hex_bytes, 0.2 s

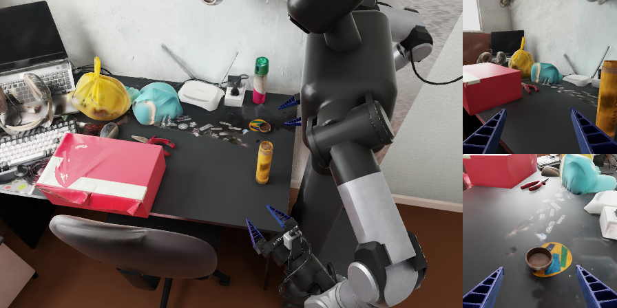R 193 1023 962, -96 24 -16, -17 0 99, 79. L 76 932 500, -59 -18 79, 80 1 60, 70. Camera 1092, 0 79 61, 100 0 0

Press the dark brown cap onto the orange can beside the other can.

7F87FE80E8008008003B68008008008008008004F2
